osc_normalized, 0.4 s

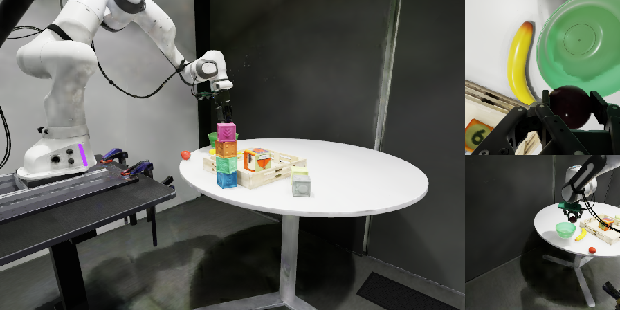R 677 -51 135, 6 -19 -98, 93 36 -1, 53. Camera -281 -1018 355, 69 67 -26, 70 -72 0

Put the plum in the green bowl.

[0.059, 0.142, -0.045, -0.027, 0.009, 0.004, 0.71]
